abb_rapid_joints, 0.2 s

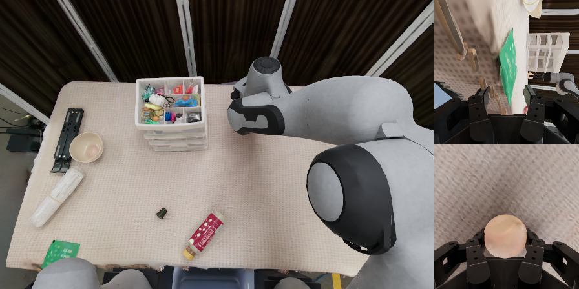R joints -2 35 14 -113 -14 146 -67, 597 -128 33, 0 1 -100, 68 -74 -1, 49. L joints 97 45 12 -130 -41 93 48, 50 494 3, 80 -56 -22, 18 -13 98, 49. Camera 176 -26 847, 37 3 -93, 4 -100 -1
T_ROB_R: MoveAbsJ [-2.4,34.7,13.9,-113.0,-13.7,146.3,-67.2], vmax, fine, tool0;
T_ROB_R: g_MoveTo 49.4;
T_ROB_L: MoveAbsJ [96.6,44.8,12.4,-130.1,-40.7,92.9,47.8], vmax, fine, tool0;
T_ROB_L: g_MoveTo 48.6;

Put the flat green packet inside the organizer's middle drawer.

T_ROB_R: MoveAbsJ [-3.5,29.0,15.7,-114.9,-12.4,142.3,-65.7], vmax, fine, tool0;
T_ROB_R: g_MoveTo 49.8;
T_ROB_L: MoveAbsJ [95.8,42.8,12.4,-132.5,-41.3,95.3,47.9], vmax, fine, tool0;
T_ROB_L: g_MoveTo 7.8;
